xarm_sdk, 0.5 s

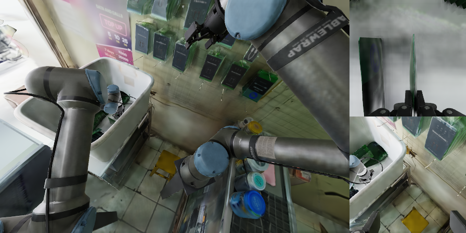R 370 -353 435, 48 3 -88, 2 -100 -2, 88. L 640 -12 -289, -1 0 -100, 69 -73 -1, 9. Camera -59 -40 663, 49 -36 -80, -37 -91 19
right.set_servo_cartesian([369.5, -352.8, 435.3, -179.0, -28.6, 0.9])
right.set_gripper_position(850)
left.set_servo_cartesian([639.6, -11.7, -289.3, -179.6, 0.3, 43.3])
left.set_gripper_position(83)

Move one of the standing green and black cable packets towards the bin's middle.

left.set_servo_cartesian([639.8, -12.8, -294.1, -179.6, 0.3, 43.4])
left.set_gripper_position(4)
